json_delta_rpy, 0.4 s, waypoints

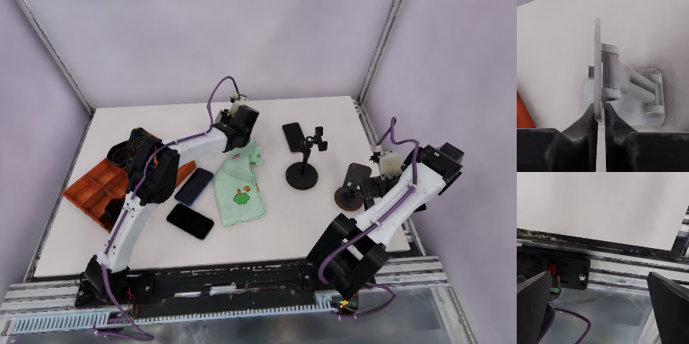R 110 -412 172, 33 7 -94, 16 -99 -1, 86. L 522 25 90, 86 35 -37, 14 -86 -49, 5. Camera -203 -71 835, 57 -4 -82, -7 -100 0

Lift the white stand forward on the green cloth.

{"right": {"rotation": {"roll": 0.1, "pitch": 0.1, "yaw": 0.0}}, "left": {"position": {"x": -6.7, "y": 19.9, "z": -6.5}, "rotation": {"roll": 2.0, "pitch": 0.6, "yaw": 4.7}, "grip": 0.00}}
